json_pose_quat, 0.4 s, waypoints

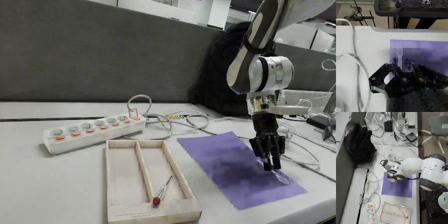R 388 -263 21, -58 2 -81, 3 100 0, 39. Camera 78 330 350, 80 -48 -36, -45 -88 18
{"arm": {"position": [0.388, -0.263, 0.021], "rotation": [0.305, -0.017, -0.952, -0.003], "gripper": 0.039}}

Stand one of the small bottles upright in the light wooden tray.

{"arm": {"position": [0.397, -0.274, 0.075], "rotation": [0.293, -0.068, -0.953, 0.027], "gripper": 0.038}}
